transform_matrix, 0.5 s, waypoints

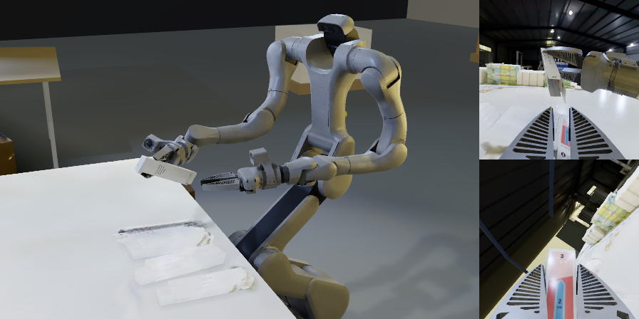R 494 46 243, 71 68 17, 48 -30 -82, 55. L 318 66 150, 94 -34 -3, -33 -94 7, 25. Base. Camera 1161 1427 816, -55 -76 -34, -81 58 0
right matrix: 0.509 0.481 0.714 0.494 -0.669 -0.301 0.680 0.046 0.541 -0.824 0.168 0.243; gripper: 0.055
left matrix: 0.051 -0.334 0.941 0.318 0.054 -0.940 -0.336 0.066 0.997 0.068 -0.030 0.150; gripper: 0.025
base: 0.000 0.000 0.000

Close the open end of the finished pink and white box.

right matrix: 0.509 0.481 0.714 0.497 -0.669 -0.301 0.680 0.055 0.541 -0.824 0.168 0.244; gripper: 0.049
left matrix: 0.056 -0.333 0.941 0.321 0.052 -0.941 -0.336 0.064 0.997 0.067 -0.036 0.151; gripper: 0.026
base: -0.001 0.000 -0.001
